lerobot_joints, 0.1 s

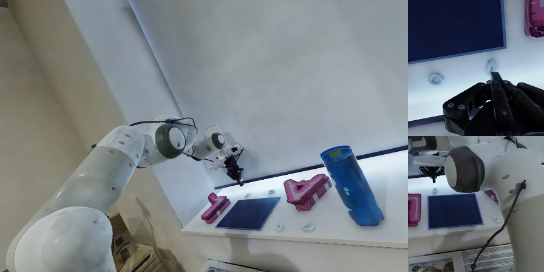R joints 18 60 7 -58 -9 117 29, 724 287 77, -1 -4 -100, 8 100 -4, 1. Camera 39 -464 421, 63 78 -2, 69 -57 -45
{"j1.pos": 18.1, "j2.pos": 60.0, "j3.pos": 7.2, "j4.pos": -57.5, "j5.pos": -9.3, "j6.pos": 116.7, "j7.pos": 29.3, "grip.pos": 1}

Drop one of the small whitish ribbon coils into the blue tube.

{"j1.pos": 18.0, "j2.pos": 60.0, "j3.pos": 7.3, "j4.pos": -57.5, "j5.pos": -9.3, "j6.pos": 116.7, "j7.pos": 29.3, "grip.pos": 47}
